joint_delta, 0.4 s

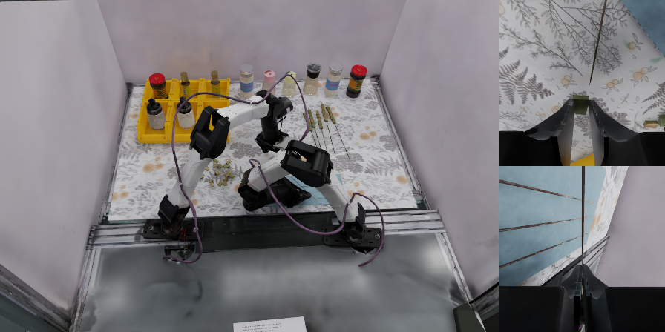R joints 76 125 71 -88 44 60, 137 -152 47, 54 -72 -43, 28 -33 90, 1. L joints -45 129 115 -73 12 86, 317 -10 64, -12 -17 -98, -76 64 -2, 15. Camera -593 17 1155, 61 3 -79, 4 -100 0

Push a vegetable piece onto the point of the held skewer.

R500500500500500500499 L502501502488517515497
